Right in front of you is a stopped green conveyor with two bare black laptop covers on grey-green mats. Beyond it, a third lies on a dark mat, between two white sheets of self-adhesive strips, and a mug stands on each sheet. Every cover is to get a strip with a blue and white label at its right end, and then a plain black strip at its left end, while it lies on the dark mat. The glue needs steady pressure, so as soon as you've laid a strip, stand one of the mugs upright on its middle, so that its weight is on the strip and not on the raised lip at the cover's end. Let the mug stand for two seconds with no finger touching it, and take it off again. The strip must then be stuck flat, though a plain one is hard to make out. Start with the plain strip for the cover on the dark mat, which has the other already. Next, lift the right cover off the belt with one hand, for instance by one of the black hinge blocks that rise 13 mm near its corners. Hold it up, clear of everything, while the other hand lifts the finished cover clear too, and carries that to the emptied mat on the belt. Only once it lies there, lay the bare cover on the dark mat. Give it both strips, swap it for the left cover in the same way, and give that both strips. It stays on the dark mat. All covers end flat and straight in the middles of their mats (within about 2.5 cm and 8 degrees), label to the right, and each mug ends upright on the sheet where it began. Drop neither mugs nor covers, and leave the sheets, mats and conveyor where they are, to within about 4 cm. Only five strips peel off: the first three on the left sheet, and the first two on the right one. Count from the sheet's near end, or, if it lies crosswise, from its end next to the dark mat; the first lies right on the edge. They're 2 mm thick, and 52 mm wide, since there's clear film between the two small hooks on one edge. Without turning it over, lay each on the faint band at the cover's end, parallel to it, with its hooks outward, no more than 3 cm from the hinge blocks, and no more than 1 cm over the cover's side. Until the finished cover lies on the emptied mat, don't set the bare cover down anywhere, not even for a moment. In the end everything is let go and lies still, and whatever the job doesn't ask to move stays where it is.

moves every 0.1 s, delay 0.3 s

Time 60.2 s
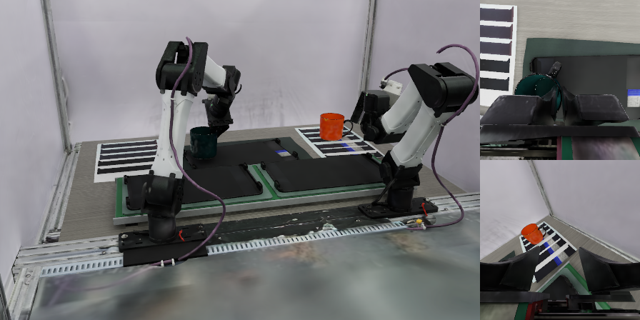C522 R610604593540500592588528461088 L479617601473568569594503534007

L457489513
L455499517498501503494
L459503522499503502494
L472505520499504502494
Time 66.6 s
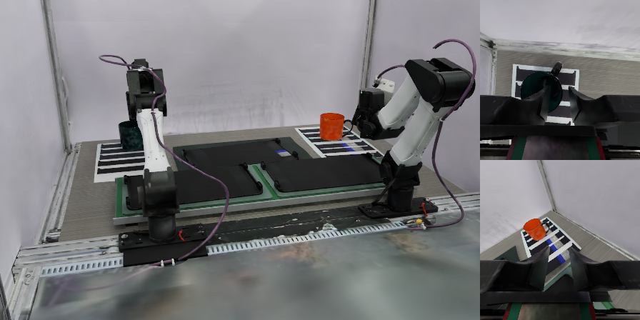C522 R601606599531508595592522468038 L412616632475565572594501533038

R467513521485487496500 L524476481496501497500
R468513520485488496500 L532487478495501497500
R470512518486488496500 L541495478496502498500
R467511520485488496500 L546507475495502497500
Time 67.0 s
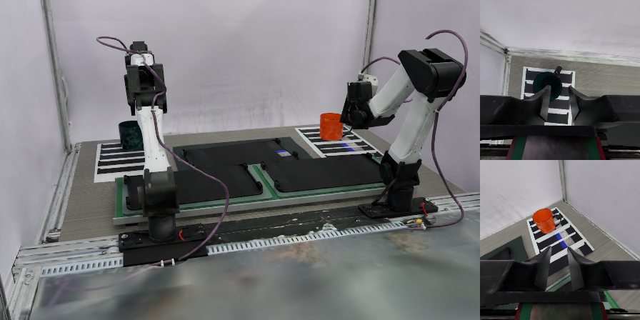C522 R592608606520519596596515477038 L413605629475565572594500533038

R476509514489490497500 L533507486
R476509514489490497500 L529506491
R476510514488490496500 L527507491502498500500
R470509519487488496500 L533510484500498500500
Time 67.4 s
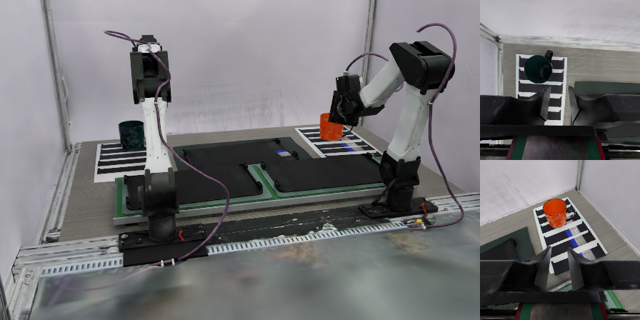C522 R582611612510531595599510486038 L428603620481570569596498529038

R476506514490490497500 L527504491
R476508512489490496500 L529500492503500500500
R476509513488490496500 L529503490503499500500
R470509519487488495500 L533509483
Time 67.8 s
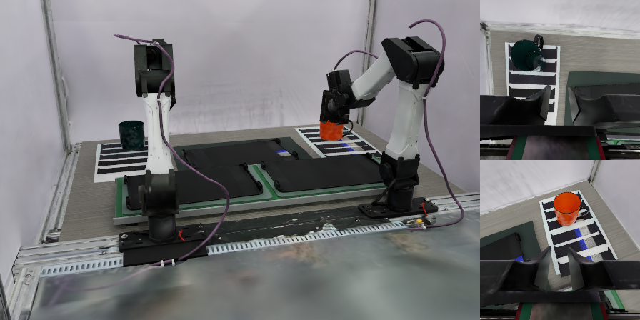C522 R575613618502540592600507495038 L437605614482572567596497528038

R476507513490490496500 L527507489
R477509511489490496500 L529506490502499500500
R476510510487489496500 L529507489502499500500
R471509517486488496500 L533511482500498500500
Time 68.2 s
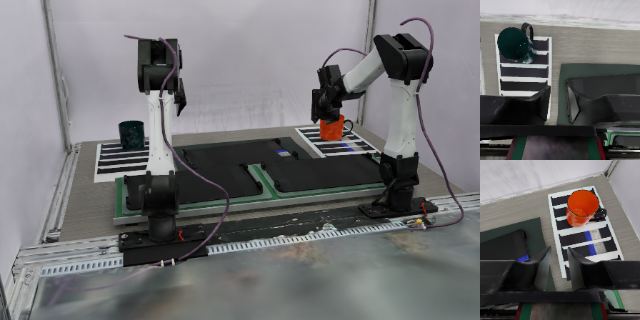C522 R567615623495549587600504504038 L447606608484572567596496527038

R477507512489490497500 L527509488
R477509509489490496500 L529507488501499500500
R477511508487489495500 L528509487
R471510515486488495500 L532513480499498500500
